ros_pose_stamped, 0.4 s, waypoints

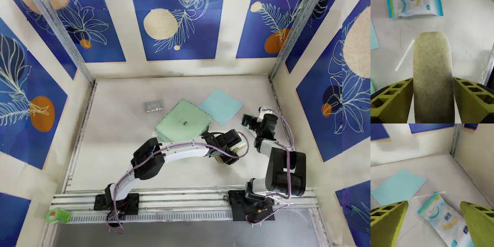R 376 -384 99, 87 -12 -48, -19 -98 -9, 93. L 203 -228 69, 21 -48 -85, -89 -46 4, 63. Camera -154 -23 971, 50 1 -86, -3 -100 -2
right_pose: {position: {x: 0.3763, y: -0.3844, z: 0.0991}, orientation: {x: 0.855, y: -0.104, z: 0.508, w: 0.008}}
right_gripper: {position: 0.0930}
left_pose: {position: {x: 0.2034, y: -0.2282, z: 0.0685}, orientation: {x: 0.826, y: -0.495, z: 0.220, w: 0.157}}
left_gripper: {position: 0.0628}

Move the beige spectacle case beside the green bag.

right_pose: {position: {x: 0.3765, y: -0.3843, z: 0.0996}, orientation: {x: 0.856, y: -0.101, z: 0.507, w: 0.006}}
left_pose: {position: {x: 0.2091, y: -0.2239, z: 0.0218}, orientation: {x: 0.838, y: -0.479, z: 0.224, w: 0.135}}
left_gripper: {position: 0.0277}
